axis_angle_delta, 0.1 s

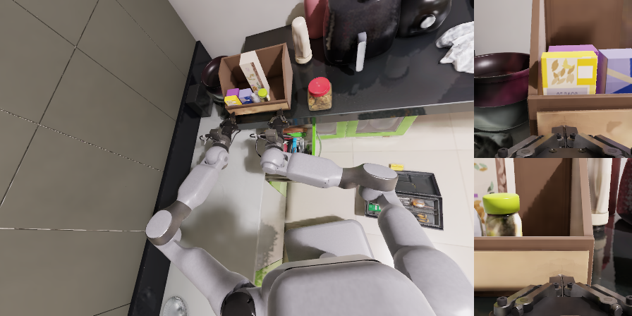R 717 0 30, 93 -28 -25, -28 -96 1, 0. L 787 229 40, 91 -27 -31, -29 -96 0, 0. Camera 149 -43 848, 41 31 -86, -13 -91 -39

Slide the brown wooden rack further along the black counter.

right position: 1.4 -0.3 0.7; rotation: 0.49 -0.87 -0.03 0.7
left position: 1.2 -0.2 -0.1; rotation: 0.01 0.63 0.78 0.2
